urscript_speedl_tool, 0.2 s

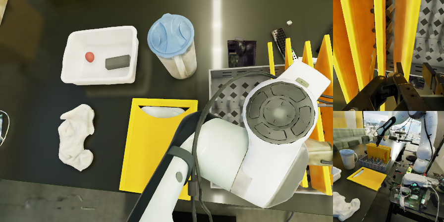R 142 578 148, 22 94 25, -97 22 3, 35. Camera 906, -23 94 26, 97 24 0

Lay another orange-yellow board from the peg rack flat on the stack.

speedl(in_tool([-0.003, -0.002, 0.050, 0.00, 0.00, 0.00]), a=5)
rq_move(153)
